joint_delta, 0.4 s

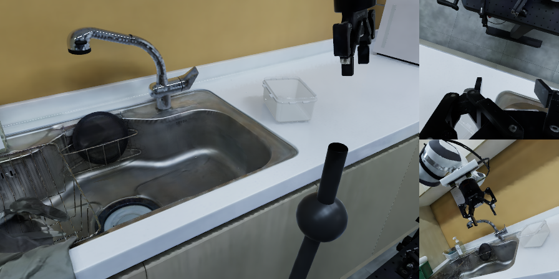R joints -5 -21 -9 -132 -11 101 -25, 369 -132 530, -21 -10 -97, -26 96 -4, 77. Camera -5 475 759, 71 -47 -53, -55 -83 0

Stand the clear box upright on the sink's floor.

R528683432589553669154493
